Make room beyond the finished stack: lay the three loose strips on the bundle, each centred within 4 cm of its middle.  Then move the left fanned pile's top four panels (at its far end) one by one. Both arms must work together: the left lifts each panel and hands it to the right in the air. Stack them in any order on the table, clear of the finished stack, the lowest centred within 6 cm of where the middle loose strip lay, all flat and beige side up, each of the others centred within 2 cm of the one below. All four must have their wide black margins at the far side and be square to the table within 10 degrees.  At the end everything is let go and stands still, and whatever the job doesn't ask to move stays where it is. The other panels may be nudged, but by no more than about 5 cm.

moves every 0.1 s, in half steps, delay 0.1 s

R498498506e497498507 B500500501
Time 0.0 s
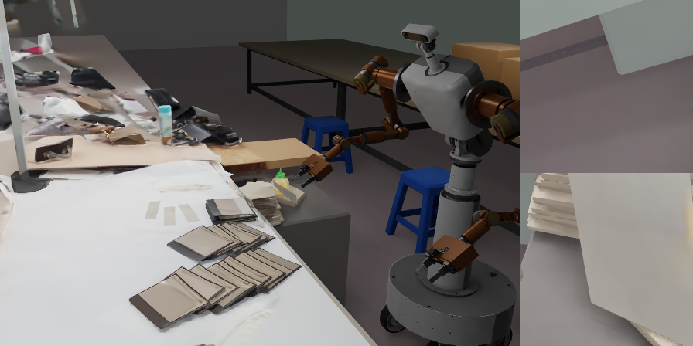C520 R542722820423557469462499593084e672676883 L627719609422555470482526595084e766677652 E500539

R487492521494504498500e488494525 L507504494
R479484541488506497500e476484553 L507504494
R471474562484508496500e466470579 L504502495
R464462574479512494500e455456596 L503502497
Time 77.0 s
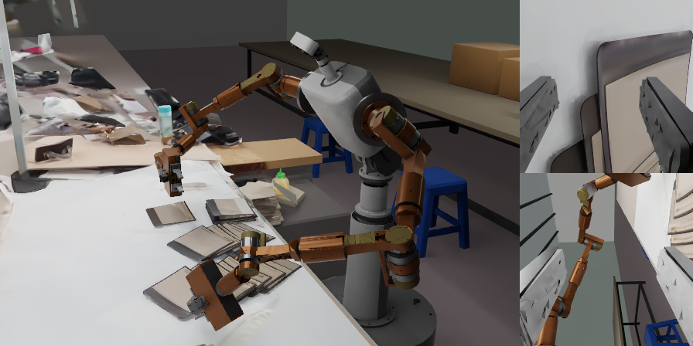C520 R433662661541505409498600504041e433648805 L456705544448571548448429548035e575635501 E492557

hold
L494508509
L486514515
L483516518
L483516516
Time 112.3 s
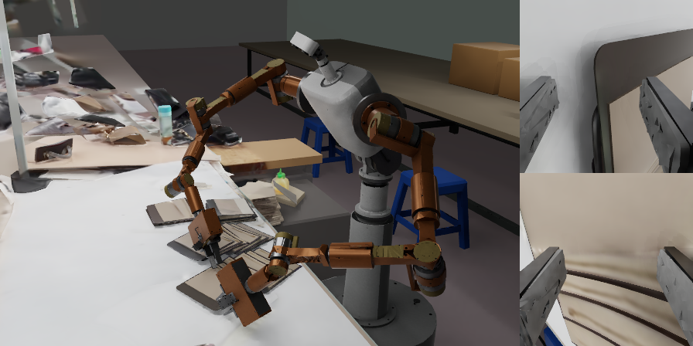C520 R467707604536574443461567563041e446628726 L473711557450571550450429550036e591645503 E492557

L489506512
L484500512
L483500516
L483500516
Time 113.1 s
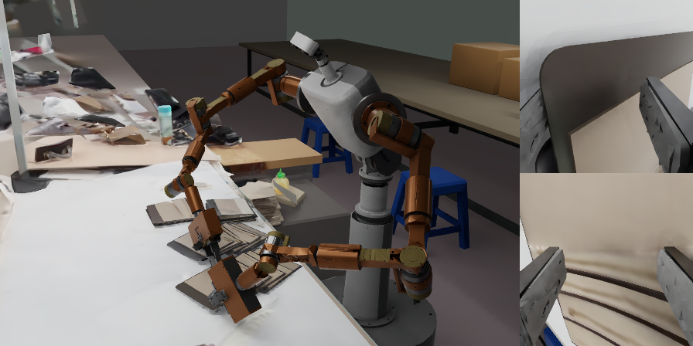C520 R467707604536574443461567563041e446628726 L466711563448568552453427549028e587650506 E492557

R500494500 L505488497520498518486
R500488500 L504484499522498520488
R498480501 L504482499524498521489
R497474503 L502480500524500521492
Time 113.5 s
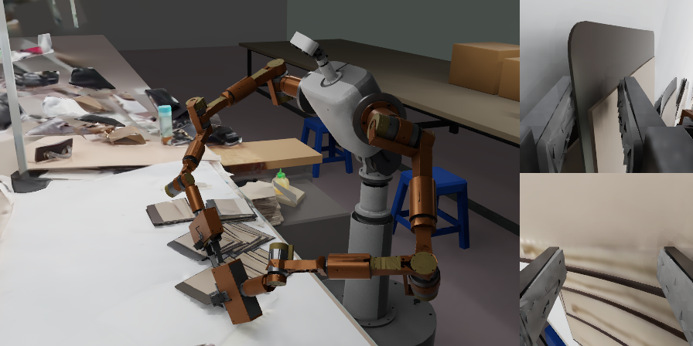C520 R468705604536574443461567563041e445627726 L467707562439551561465414537010e593655509 E492557

R497482503 L502488500515500512500
R495484505 L501490502509498506493
R494478509 L499484504510500509494
R493474513 L500482502509500513500
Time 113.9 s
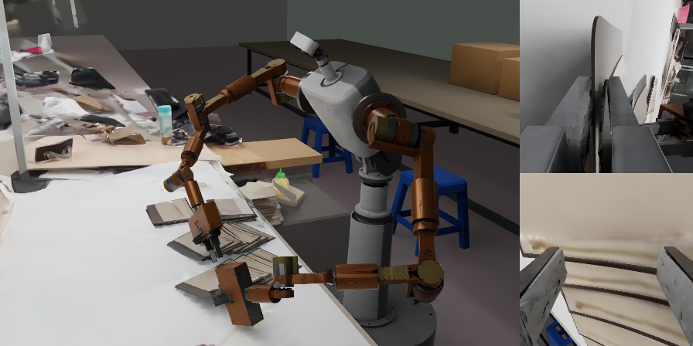C520 R467701605536574443461567563041e443624728 L466703563435538565472408527002e597661513 E492557

R491472510 L500482502506500510500
R491474510 L500482502507500506500
R491474510 L500480502507500506500
R491478510 L500484500505500503500
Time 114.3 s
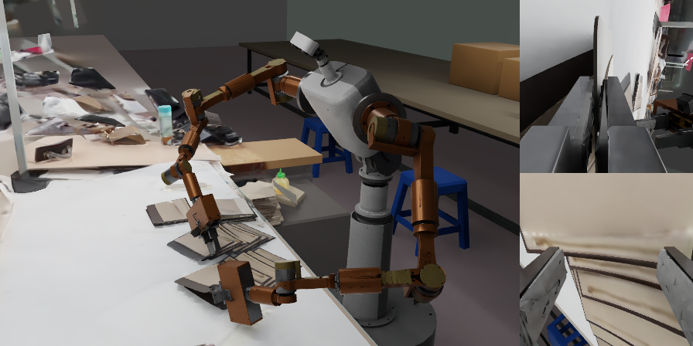C520 R465696607536574443461567563041e440621730 L466700563433532567477405523002e598664515 E492557

R493478511 L500482500503500503500
R493476511 L500478500503500505500
R491474510 L500478500505500505500
R491474510 L500476500505500503500
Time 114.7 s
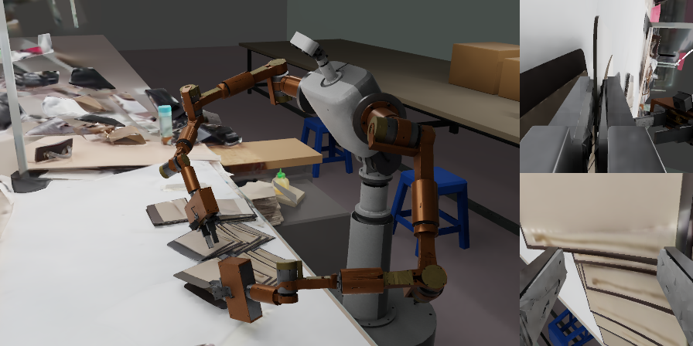C520 R464690610536574443461567563041e437617733 L466695563432528568481404520001e599665516 E492557

R494482509 L500482500
R497492503 L500494500
hold
hold
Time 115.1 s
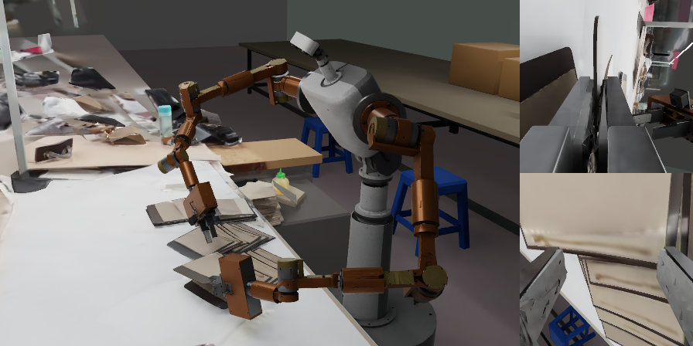C520 R463688611536574443461567563041e436616735 L466693563432526568481404519001e600665516 E492557

hold
R503500505499500496500e496508507
R508498518493498486500e488528532
R507494537484498475500e475554564
R498486555478500465500e472578594
R478472571471502461500e473590619
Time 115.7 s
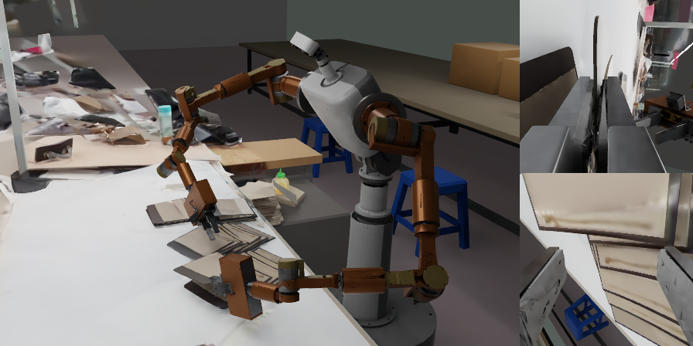C520 R465686616546564438469577556041e433623744 L467693563432526568481404519001e600665516 E492557

R453460585462508463500e480592641
R428450601459514469500e490584659
R415446612460516477500e500570659
R403444619460520486500e509554657
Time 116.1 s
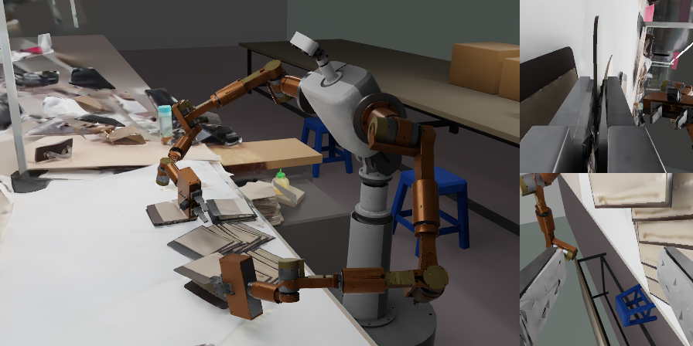C520 R451674637553527420494596528041e430641776 L467693563432526568481404519001e600665516 E492557

R405448618465520493500e516538645
R419456607471518499500e518522620
R439466583479516501500e516510591
R464482551489510501500e509502554
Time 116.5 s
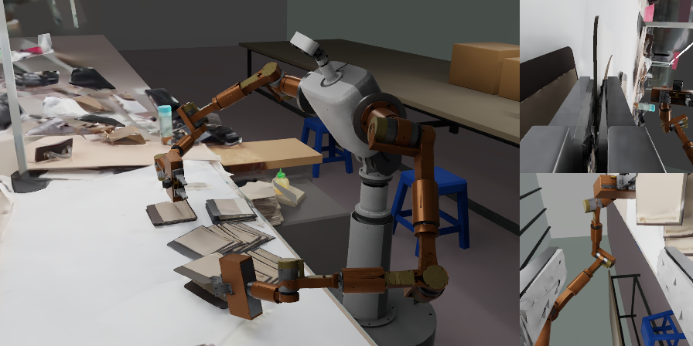C520 R436665657543508410498600508041e432648800 L467693563432526568481404519001e600665516 E492557

R487494519e503500519
R499500504
hold
hold
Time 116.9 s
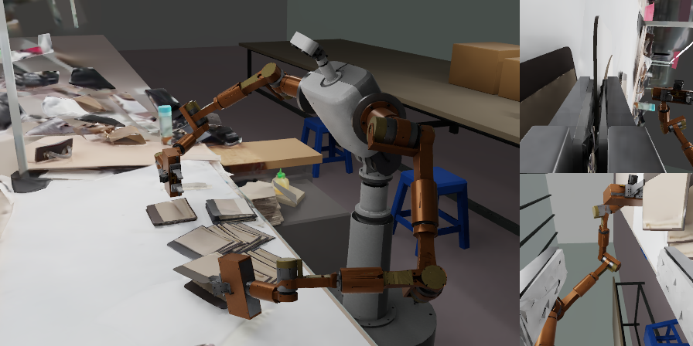C520 R433663662540505409498600505041e433648806 L466693564432526569481404519001e598665516 E492557

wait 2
L491492512501502502500e489504501
L467468549505508505500e459502500
L439440592508514510500e422494497
L422416625509518513500e394484495
L420402640509520513500e377472495
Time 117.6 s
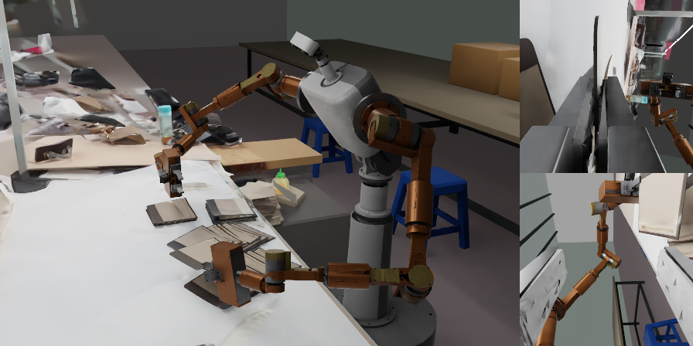C520 R433663661541505409498600505041e433648806 L459686577436521574486402516001e589664516 E492557

L428400640508520510500e373460496
L440406627504518509500e379450497
L454420606500516506500e395446499
L465440578499510504500e421452500
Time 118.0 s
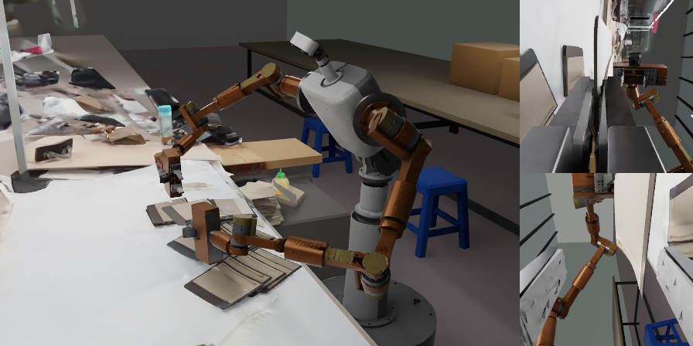C520 R433663661541505409498600505041e433648806 L445667605446513583495401512001e564657515 E492557

L480464546499506504500e452468500
L492484516e482486499
L498494501
hold
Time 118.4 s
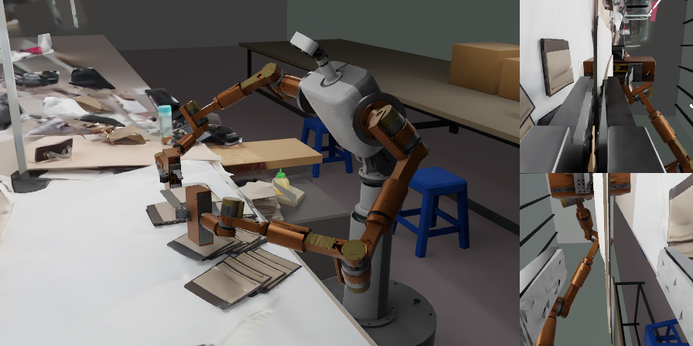C520 R433663662540505409498600505041e433648806 L441660614449512585497401513001e554650516 E492557

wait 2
R501500494500500500492
R505500487500500500492
R508500485
R505500489e515528489
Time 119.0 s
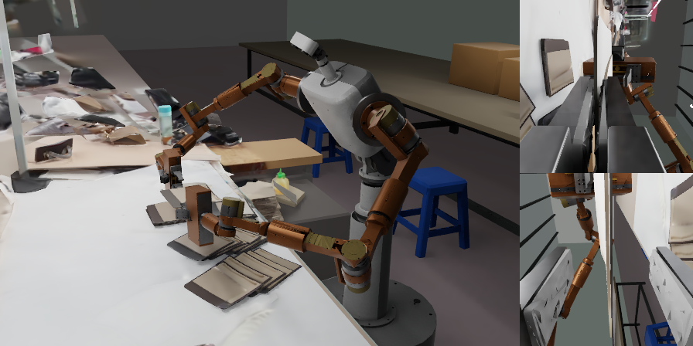C520 R434663660540505409498600505034e434649805 L441660614449512585497401513001e554650516 E492557

R505500489e518532488
R506504491
R504502491
R504500491502500500488
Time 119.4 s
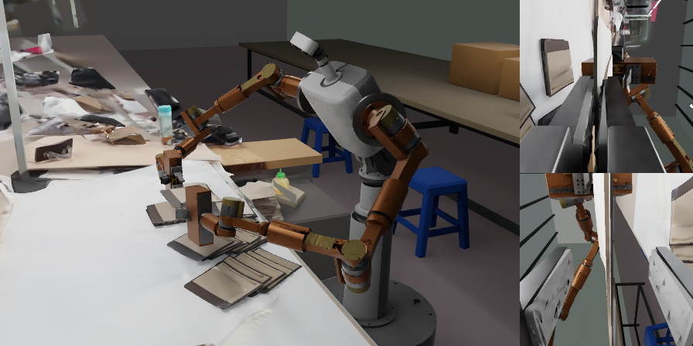C520 R435663658540505409498600505034e435653803 L441660614449512585497401513001e554650516 E492557

R504500493502500500488
R502500492e512520493
R504502493e512522493
R504502493
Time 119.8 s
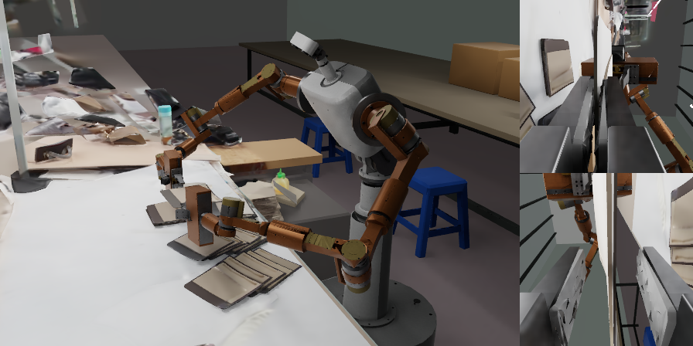C520 R435663656540506409498600506022e436654801 L441660614449512585497401513001e554650516 E492557

R504500493
R504500493
R504502493
R504500493
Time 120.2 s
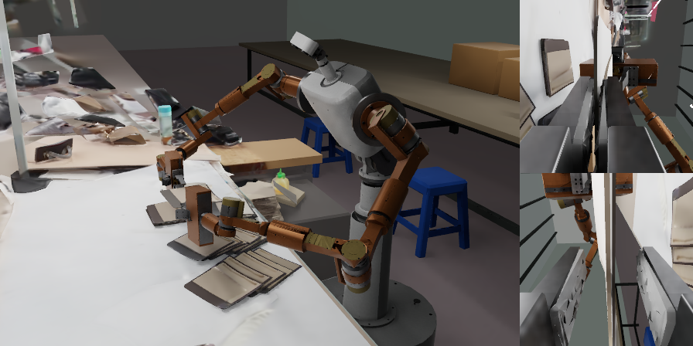C520 R436664655540506409498600505022e437656800 L441660614449512585497401513001e554650516 E492557

R504500493
R501500494500502500477
R500500498500502500477
hold
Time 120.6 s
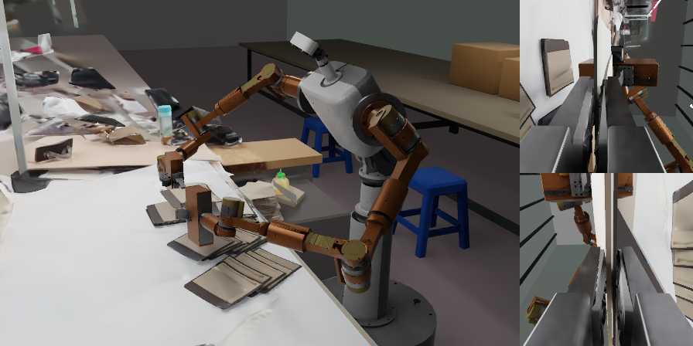C520 R436663654539506408498600505003e437656799 L441660614449512585497401513001e554650516 E492557

hold
hold
hold
L500500500500500500535
L500500500500500500535
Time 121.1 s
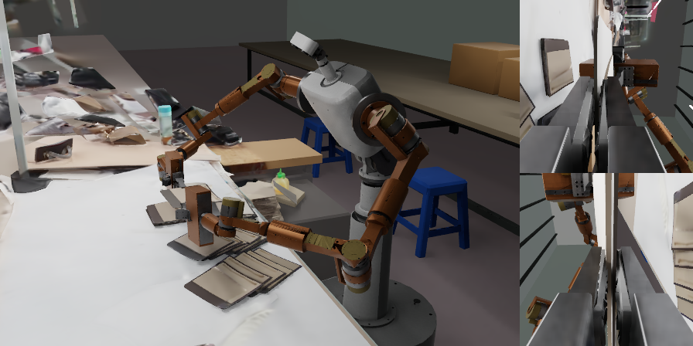C520 R436663654539505408498600505002e437656799 L441661614449513585497401513010e554650516 E492557

L500500500500500500518
hold
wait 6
R487514519502500500499e502500515
R452552576508504502499e506496557
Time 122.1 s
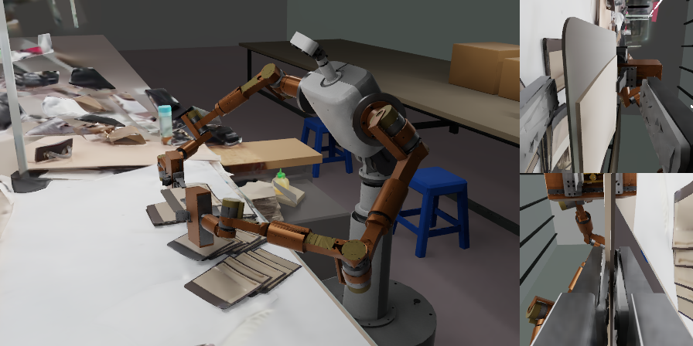C520 R436664654540506408498600506001e437656802 L441661614449513585497401513036e554650516 E492557

R415592647514508502499e514486607
R391614711520510503499e519468641
R393606751523510506499e525448656
R407576761523508508499e527430648
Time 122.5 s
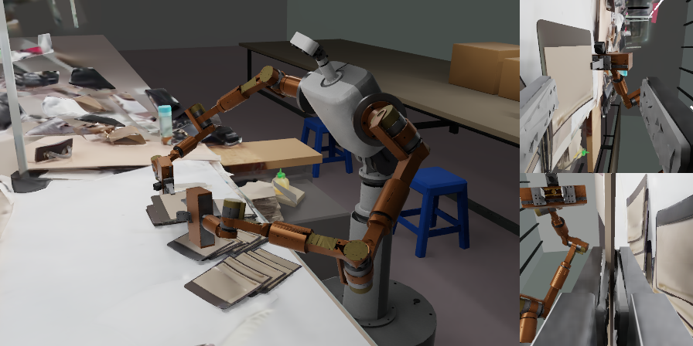C520 R419682687535517408496599516001e440651821 L442661613449513585496401513036e555650515 E492557

R428546742520504509499e525422624
R452520690514502508499e520428590
R474506617509500504499e511452552
R490500545e503480519
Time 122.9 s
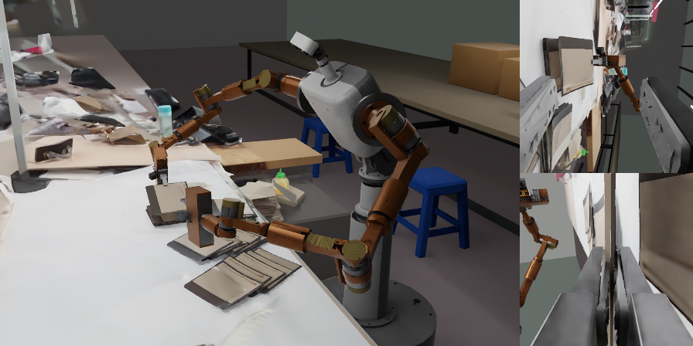C520 R406691733531531410491595529001e445638845 L441661614450513585497401513036e554651516 E492557

R498498508
hold
hold
hold
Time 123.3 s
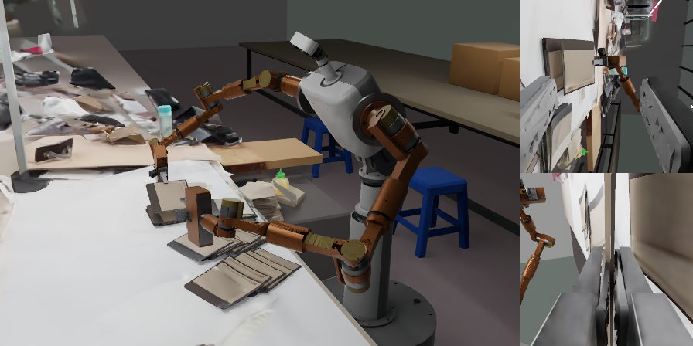C520 R405691736531532410491595530001e445636847 L441661614450513585497401513036e554651516 E492557

R500512498
R500524498504500501499
R500528498
R500528500504500501499e510530492
R500522498e512532495
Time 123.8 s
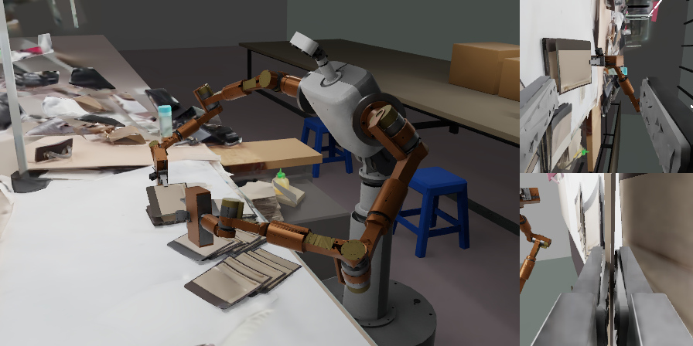C520 R405695736531533411490594532001e445637846 L441661614450513585497401513036e554651516 E492557

R500524500513500505514
R500530500525500508509
R498516500519500507500
R500514500519500507505
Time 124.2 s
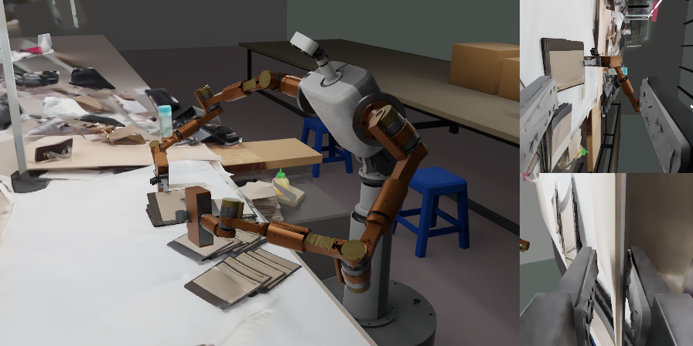C520 R405700736529545415486589542010e445637846 L441661614450513585497401513036e554651516 E492557

R498520500527500509506
R498520500530498512507
R499518498530498514506
R499514498524500510505
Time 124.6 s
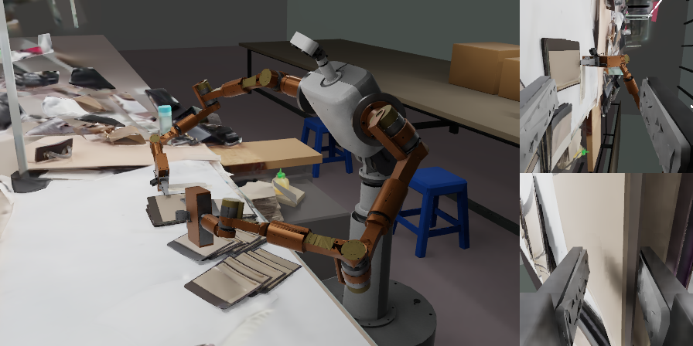C520 R406705736526562426481579558020e443632846 L441661614450513585497401513036e554650516 E492557

R499510498519500507500
R495504511509500504509
R490500522503500503508
R487498526
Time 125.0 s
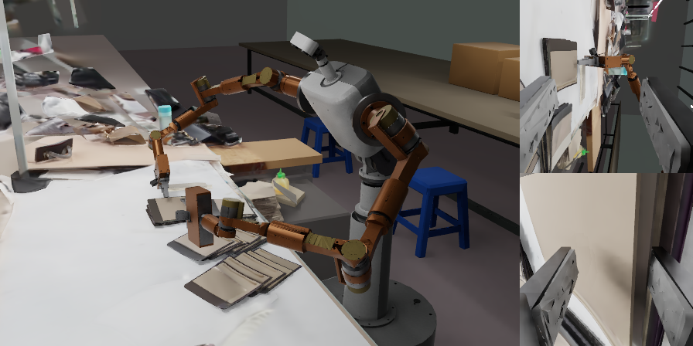C520 R405707737523570433477571567031e441629845 L441661614450513585497401513036e554650516 E492557

R493498519
R497488514500500500509
R495478511500500500509
R495474511
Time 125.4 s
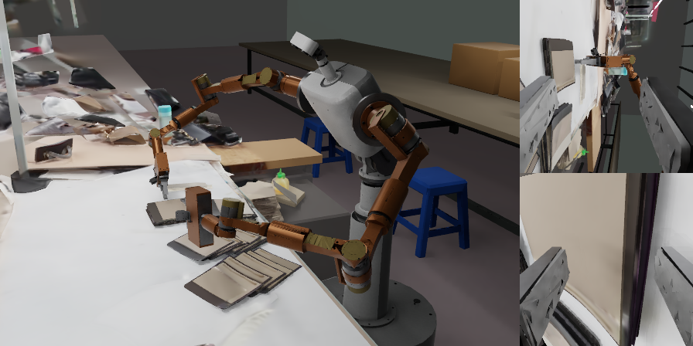C520 R404706741523571434477570567040e442626847 L441661614449513585497401513036e554650516 E492557

R495474511
R495474511
R496484507
R496484507
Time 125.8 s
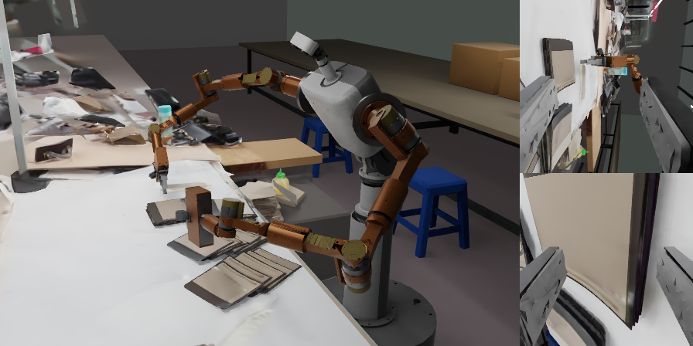C520 R403701744523571434477570568041e442622849 L441661614449513585497401513036e554650516 E492557

R498478510
R496472509
R497484505
R498494501
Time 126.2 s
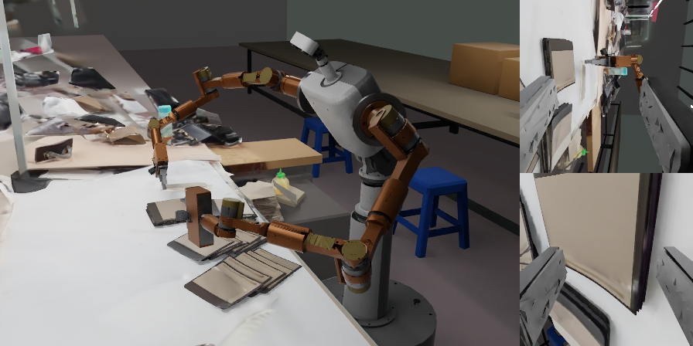C520 R402697745523571434477570568041e442619850 L441661614449513585497401513036e554650516 E492557

R500500500
hold
hold
hold
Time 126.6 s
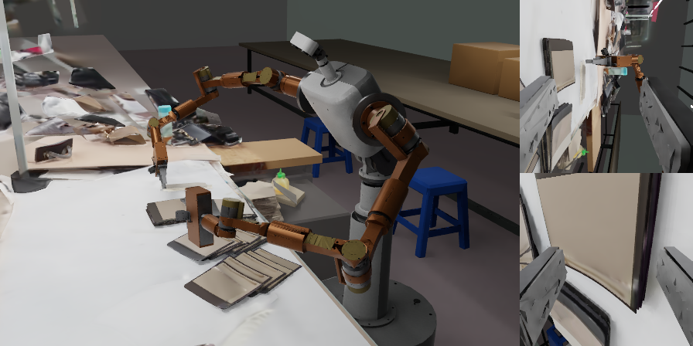C520 R402696746523571434477570568041e442619850 L441661614449513585497401513036e554650516 E492557

hold
hold
hold
hold
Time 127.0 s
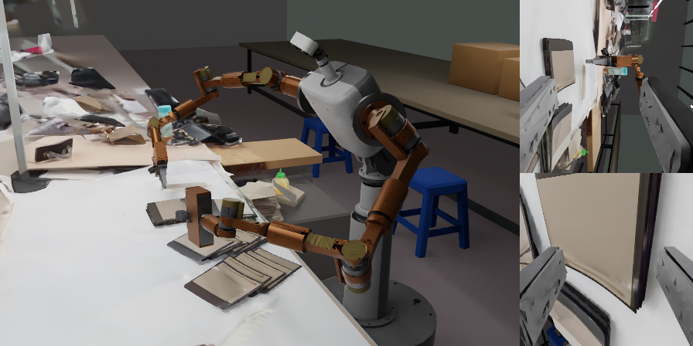C520 R402696746523571434477570568041e442619850 L441661614449513585497401513036e554650516 E492557

hold
hold
hold
hold
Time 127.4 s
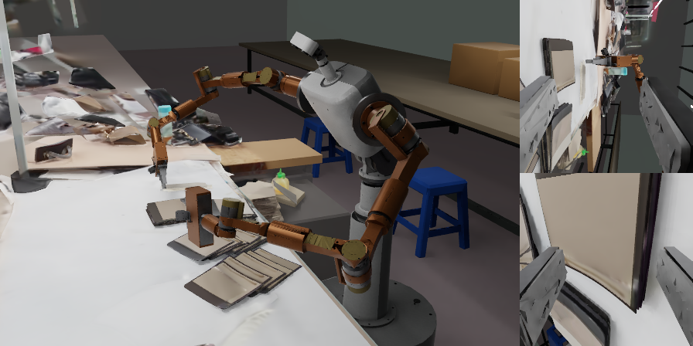C520 R402696746523571434477570568041e442619850 L441661614449513585497401513036e554650516 E492557

done
